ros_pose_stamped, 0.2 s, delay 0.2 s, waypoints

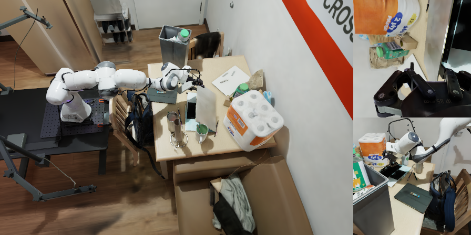R 911 15 187, 74 -13 -66, -66 11 -75, 58. Camera 608 -884 1504, 6 46 -89, 99 -13 1
pose: {position: {x: 0.9107, y: 0.0149, z: 0.1867}, orientation: {x: -0.589, y: 0.696, z: -0.315, w: 0.262}}
gripper: {position: 0.0577}

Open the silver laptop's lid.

pose: {position: {x: 0.9578, y: 0.0033, z: 0.2234}, orientation: {x: -0.567, y: 0.684, z: -0.352, w: 0.293}}
gripper: {position: 0.0563}
